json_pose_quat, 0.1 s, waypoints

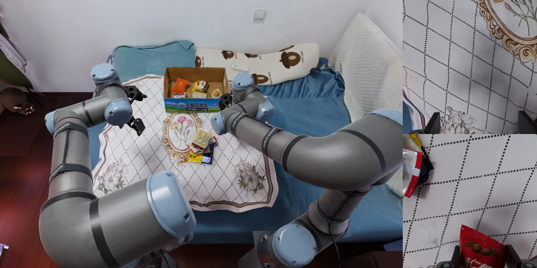R 522 -162 96, 2 -9 -100, 76 -64 7, 53. L 441 312 212, 0 0 -100, -44 -90 0, 87. Camera -102 20 988, 56 0 -83, -2 -100 -1
{"right": {"position": [0.522, -0.162, 0.096], "rotation": [0.043, 0.906, 0.421, -0.010], "gripper": 0.053}, "left": {"position": [0.441, 0.312, 0.212], "rotation": [0.002, -0.974, 0.226, -0.001], "gripper": 0.087}}

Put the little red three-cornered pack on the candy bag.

{"right": {"position": [0.506, -0.084, 0.174], "rotation": [0.044, 0.906, 0.421, -0.012]}, "left": {"position": [0.441, 0.312, 0.211], "rotation": [0.000, -0.974, 0.226, 0.001], "gripper": 0.088}}
